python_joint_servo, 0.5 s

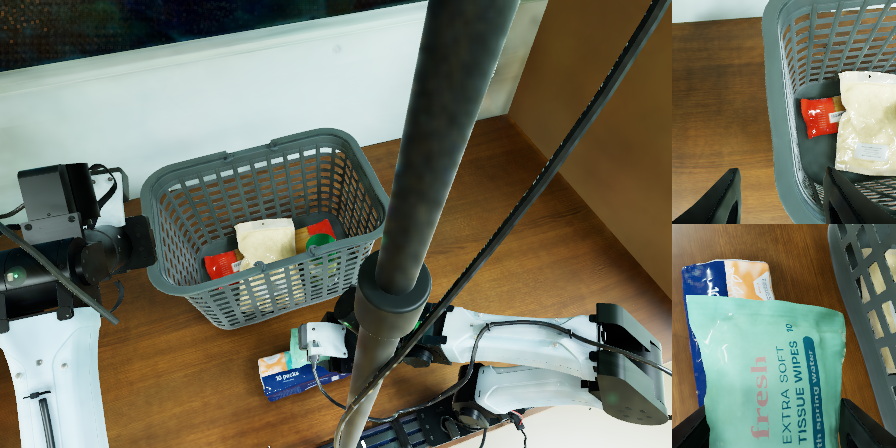R joints 52 60 32 -20 -3 -28, 177 -13 113, 37 56 -74, 93 -24 28, 60. L joints -4 77 105 -75 0 1, 317 233 376, 69 -5 -73, -7 -100 0, 41. Camera -110 53 886, 57 -18 -80, -31 -95 0
right.servo_j([0.913, 1.048, 0.552, -0.357, -0.045, -0.484])
right.gripper.move(0.060)
left.servo_j([-0.069, 1.342, 1.836, -1.302, -0.004, 0.010])
left.gripper.move(0.041)

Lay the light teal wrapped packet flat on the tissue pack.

right.servo_j([0.920, 1.043, 0.481, -0.269, -0.096, -0.457])
right.gripper.move(0.057)
left.gripper.move(0.042)
